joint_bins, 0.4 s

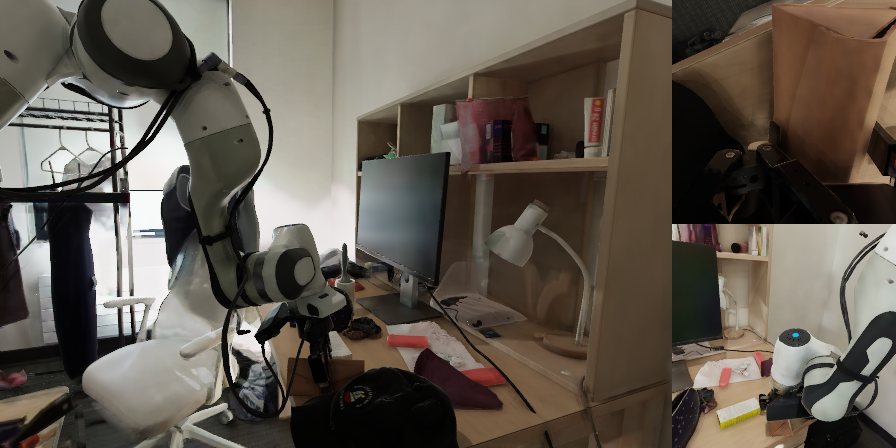R joints 11 38 -5 -120 -30 168 73, 596 71 9, 19 -13 -97, 58 81 0, 64. Camera 243 -501 432, 54 83 -12, 84 -54 1

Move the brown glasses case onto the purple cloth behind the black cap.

119 112 137 122 132 118 115 69
